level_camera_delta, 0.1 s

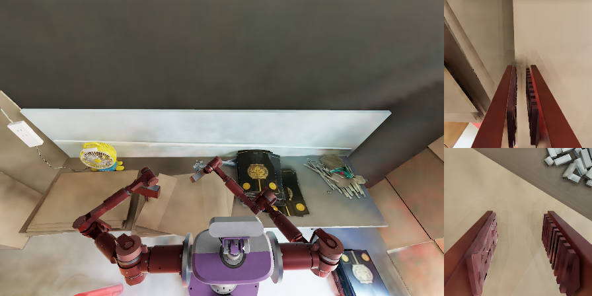R -150 1137 656, -32 88 36, 75 0 66, 31. L -474 1136 471, -23 96 -14, 96 20 -19, 6. Camera 1224, 2 78 63, 100 -3 0

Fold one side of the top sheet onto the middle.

R499502501500500500499 L500500500500500500494
